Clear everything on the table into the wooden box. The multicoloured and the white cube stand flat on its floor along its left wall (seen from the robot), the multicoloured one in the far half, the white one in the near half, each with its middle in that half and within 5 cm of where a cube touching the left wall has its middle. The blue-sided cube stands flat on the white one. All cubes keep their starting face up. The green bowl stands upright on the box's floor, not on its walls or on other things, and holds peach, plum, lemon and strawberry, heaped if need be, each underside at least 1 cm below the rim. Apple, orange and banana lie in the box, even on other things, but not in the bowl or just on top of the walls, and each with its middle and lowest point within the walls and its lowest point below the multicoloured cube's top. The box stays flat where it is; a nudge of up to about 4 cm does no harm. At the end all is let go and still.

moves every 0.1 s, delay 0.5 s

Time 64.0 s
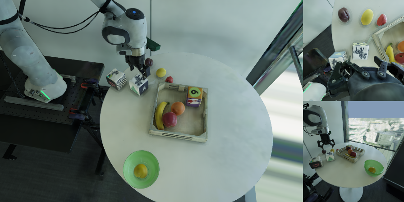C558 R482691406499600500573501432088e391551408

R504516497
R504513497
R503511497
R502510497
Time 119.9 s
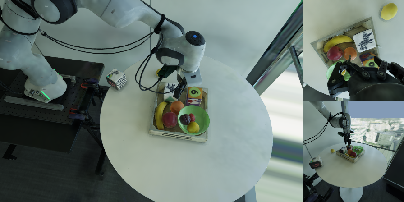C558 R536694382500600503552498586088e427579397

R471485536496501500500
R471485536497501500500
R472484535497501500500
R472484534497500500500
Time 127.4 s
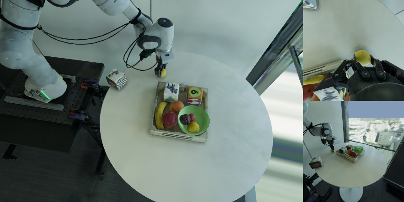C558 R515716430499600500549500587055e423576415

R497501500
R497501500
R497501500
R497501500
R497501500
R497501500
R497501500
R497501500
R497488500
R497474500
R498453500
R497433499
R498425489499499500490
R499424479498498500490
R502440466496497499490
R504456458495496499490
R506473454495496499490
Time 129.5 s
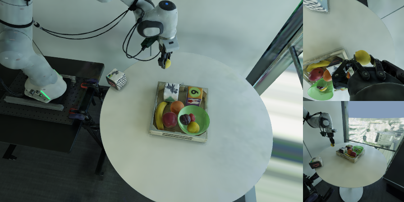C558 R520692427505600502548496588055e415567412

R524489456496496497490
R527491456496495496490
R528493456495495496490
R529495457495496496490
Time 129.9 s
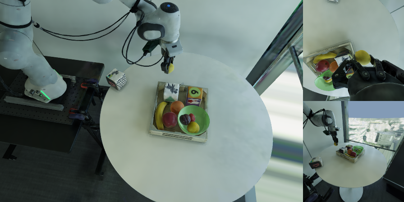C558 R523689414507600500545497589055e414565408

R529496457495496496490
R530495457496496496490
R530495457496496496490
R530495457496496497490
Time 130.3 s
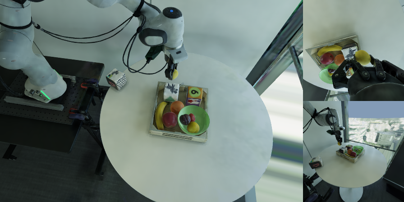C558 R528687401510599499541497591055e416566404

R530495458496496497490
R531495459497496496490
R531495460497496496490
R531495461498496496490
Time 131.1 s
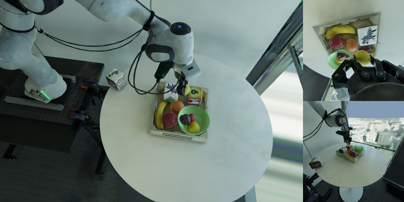C558 R540685376518598495534499594055e421571396

R533495462498496496490
R532498463498496496490
R532501463499496496490
R529511468499496497490
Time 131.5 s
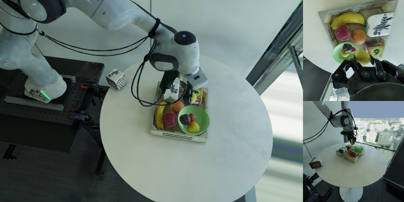C558 R547684363522597494531499595055e424575391

R526519474499497498490
R521517484
R517519493
R514517499
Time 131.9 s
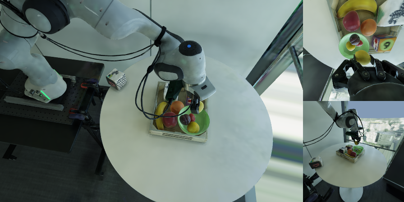C558 R553684351527596493528500596055e428581386

R512516502
R510513502
R508510501
R506507500
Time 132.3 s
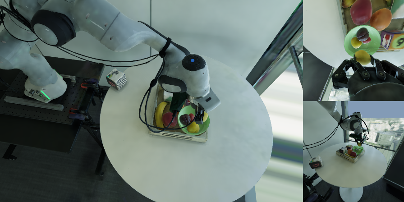C558 R557689342528596493526500597055e431588382

R505505501
R504505501
R504505502
R503505502
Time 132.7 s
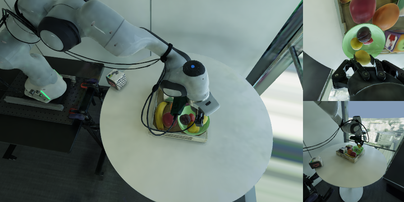C558 R559695343528596493526500597055e433592381

R503503502
R503500501
R503498501
R503497501
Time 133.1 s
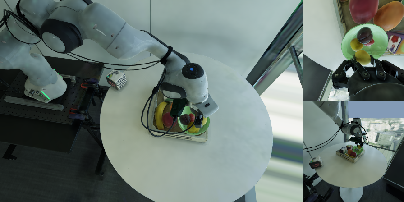C558 R559698343529596493526500597055e434593381

R503497501
R503497501
R502497501
hold
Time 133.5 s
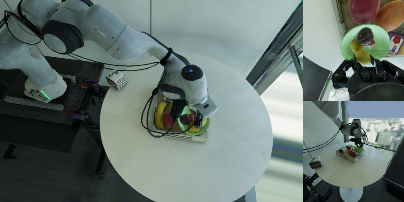C558 R559700343529595493526500597055e434594381

hold
hold
hold
R499501501500500500514
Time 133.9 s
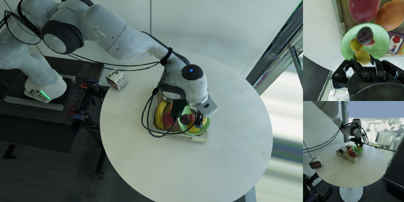C558 R559700343529595493525500597055e434594381

R499500501500500500512
R498487501500500500512
R498473501500500500506
R488463507500501502500
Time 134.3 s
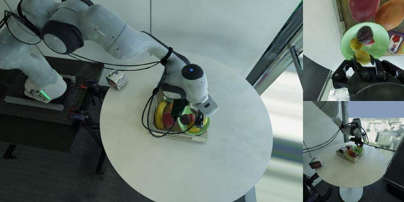C558 R559699343530595493525500597055e434594381

R476458513501502503500
R462468519501503505521
R450480523501505506521
R442491526502506507518
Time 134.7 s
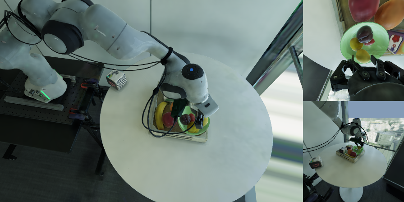C558 R560698343530595492525500597067e434594381

R439497526501506506508
R439497525501506505500
R440496524500506504500
R441495524500506503500
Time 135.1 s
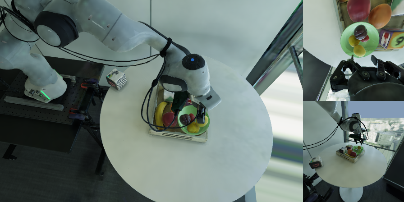C558 R559689346530595493525499597075e431587383

R442494523500506503500
R443494523500506503500
R444494522500506503500
R444494522499506502500
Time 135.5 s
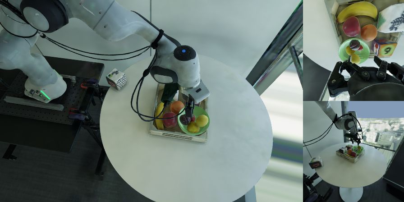C558 R546689354524597494528498596088e426578387

R445494522499506502500
R445494522499506502500
R445494522499505502500
R446493522499505502500
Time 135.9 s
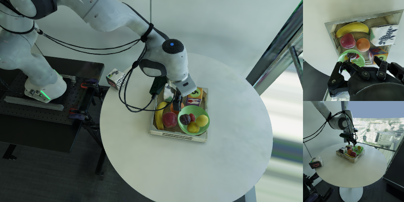C558 R534689363520598496532498595088e419570391

R446493522499505501500
R447493522499505501500
R447493522500505501500
R448493522500505501500
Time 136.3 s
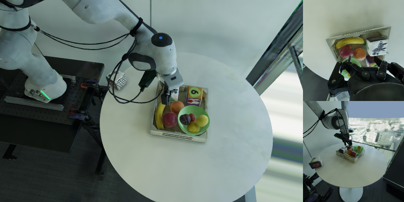C558 R521690370517599496536498593088e413563394

R448493522500505501500
R449493521500505501500
R449493522500505501500
R450493522500505501500
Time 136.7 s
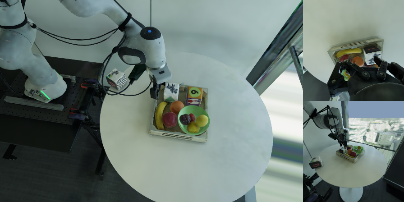C558 R509690378513599496539498592088e405558397

R450494522499506500500
R450494522500506500500
R450494523500505500500
R451493523500505500500
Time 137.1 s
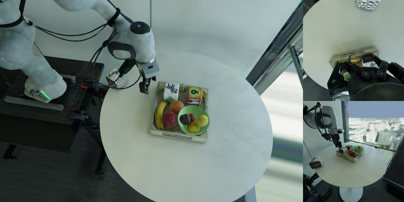C558 R497690386509600497542499591088e398554398

R451493523500505500500
R451493524500505500500
R451493524501505500500
R451494523501505501500
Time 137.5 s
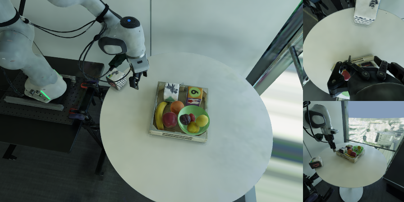C558 R484690393506600497546500589088e390550399

R453494522500505501500
R463493515500504500500
R466493514500504500500
R469493511500504500500
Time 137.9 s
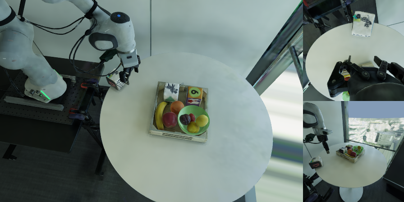C558 R472690401503600498549500587088e382548399

R470494511500504501500
R473494510500503501500
R475494508500503501500
R478494507500503501500
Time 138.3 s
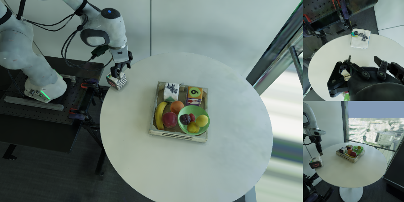C558 R462691408501600499551500586088e375546399

R479494506500503501500
R481494506500503501500
R481494506500504501500
R481495506500504501500
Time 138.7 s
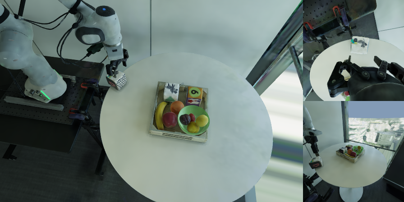C558 R456691411501600500552500585088e371546398

R483495505500503500500
R485495503
R488494502
R490494501
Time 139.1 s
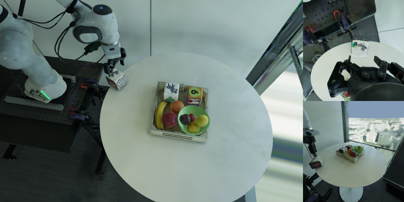C558 R453690413500600500553500585088e368545398

R491495501501503500500
R491495501500503500500
R492496501
R494496500
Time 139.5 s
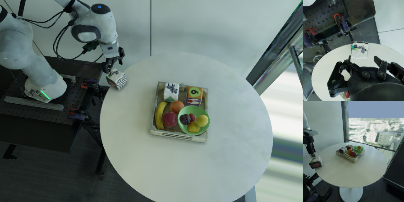C558 R451690414499600499553501585088e367545398

R497497500
hold
hold
hold
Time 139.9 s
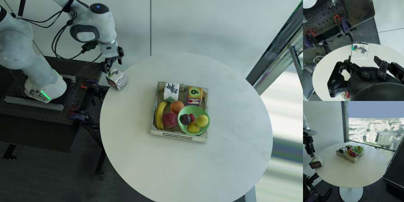C558 R450690414500600500555500584088e365545398

R501502499
R501502499
R501502499
R501502499
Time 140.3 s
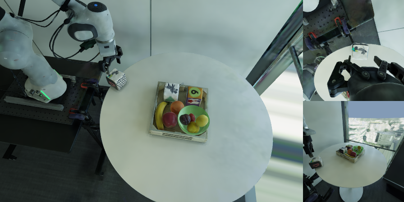C558 R448689415500600500556500583088e362545397

R501502499
R501502499
R501502499
R501502499
R501501499
hold
R502500500
R502500500
R502500500
R502500500
R503509500
R504519500501501500500
R505530500
R505536500501502499500
R504531500
R504528500
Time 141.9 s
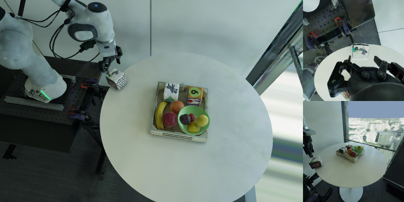C558 R448689414499600499555501583088e363545397

R504524500
R505520500
R504518500
R504513500
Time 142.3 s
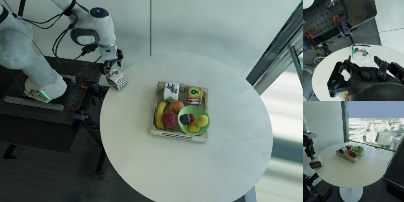C558 R448696414499600499556501583088e370546399

R504511500
R504510501
R503510501
R502511500
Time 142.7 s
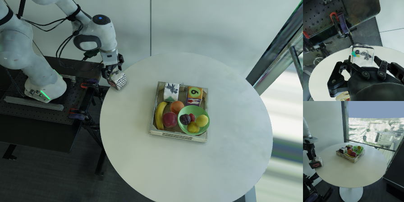C558 R448702414499600499556502583088e378547401

R502510500
R502507501
R503504501
R503501501
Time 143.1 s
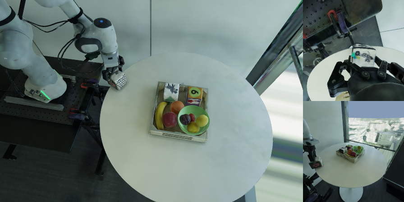C558 R448706414498600499556502583088e383548402

R503500501
R503500501501500498460
R503500501501500498460
R502500501501500499460
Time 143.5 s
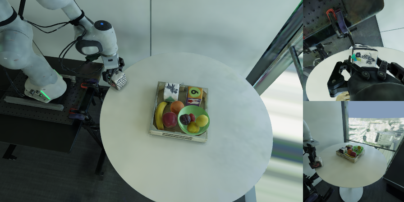C558 R448709414498600499557502582088e386549403

R500501500501500500460
R499501500500499500460
R499501501500499500460
R499501501500499500460
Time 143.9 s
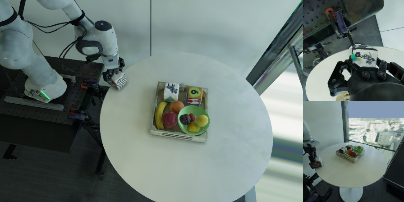C558 R449709414499600499557501582079e387549403

hold
hold
hold
hold
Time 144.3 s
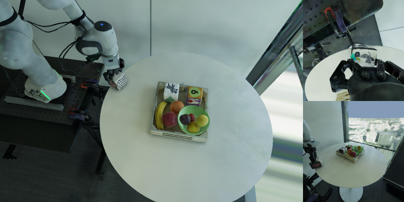C558 R449709414499600500557500582070e387549403

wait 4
R499486499
R499472499
R505451498
R509432496500499500490
R520431492500496500490
R528437487499493499490
R534454482499492500490
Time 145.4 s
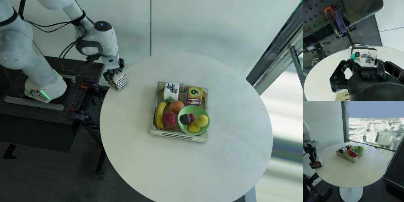C558 R449709414500600500556500583070e385549403

R538469479498492501490
R542480478498492502490
R545487478497493503490
R547491479497493503490
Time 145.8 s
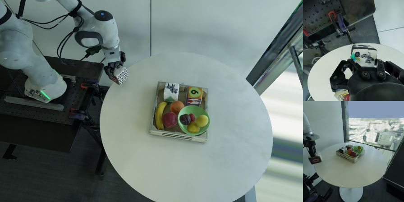C558 R453695415500600501555499584070e375546400

R548494479497493503490
R549494479498493503490
R549494480498493504490
R549493481499494504490
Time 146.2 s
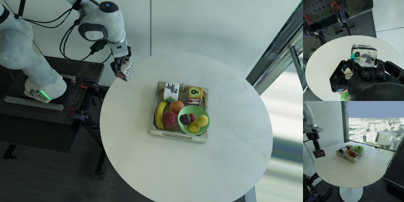C558 R464685412502600502548497588070e372546398

R549493482499494504490
R549493482499494503490
R549493482499493503490
R549493482499493503490
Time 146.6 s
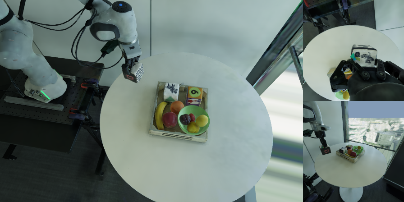C558 R477683407503600501541498591070e380547399

R549492482500494503490
R549492482500494503490
R549492482500494503490
R549492483499494504490
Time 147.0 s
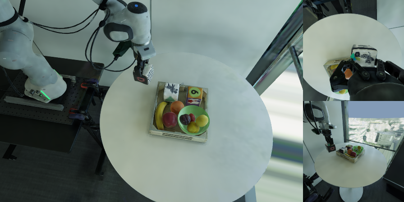C558 R491682403502600500534499594070e390550400

R550493483499494504490
R550494484500494503490
R548495484500494503490
R537497487500495503490
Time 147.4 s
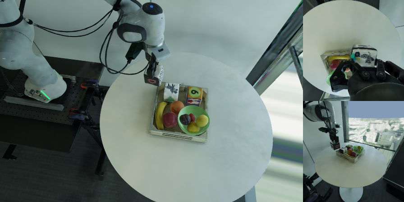C558 R504680399503600500527499596070e399554401

R528505490500497503490
R520511493501498503490
R515513494501499503490
R511511494501499503490
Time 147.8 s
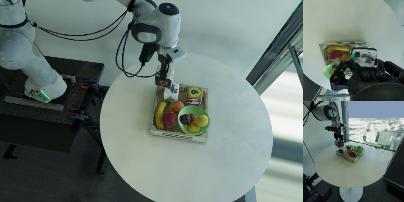C558 R518678395502600500520500598070e408560401

R507508495
R504506496
R502505497
R501504497
